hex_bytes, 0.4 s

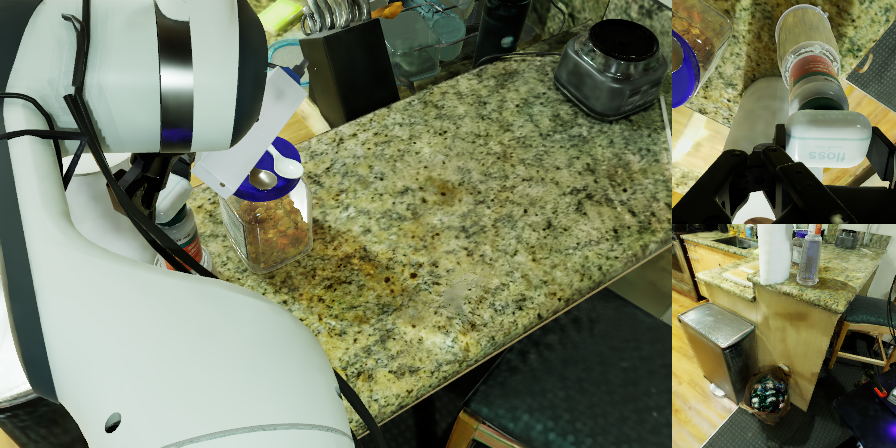R -172 531 461, -23 97 11, -44 0 -90, 60. Camera 839, 1 78 63, 100 -2 0

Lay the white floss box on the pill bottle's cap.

7FE8057FF800800800C79
